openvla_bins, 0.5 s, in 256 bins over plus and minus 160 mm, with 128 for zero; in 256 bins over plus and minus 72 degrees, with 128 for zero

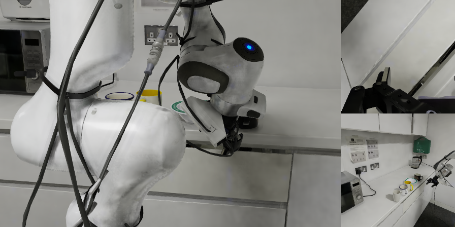R 114 79 1115, -14 62 77, -57 -68 45, 88. Camera 435, 0 -95 -31

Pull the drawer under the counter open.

197 155 154 156 159 160 255
